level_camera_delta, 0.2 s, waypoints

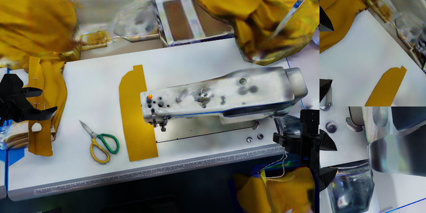R 462 917 158, -2 92 38, 100 3 -1, 30. L -390 815 268, 44 79 43, 70 0 -71, 80. Camera 955, 0 96 29, 100 0 0

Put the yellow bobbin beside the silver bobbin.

R517503499502460498501 L500500500500500500499
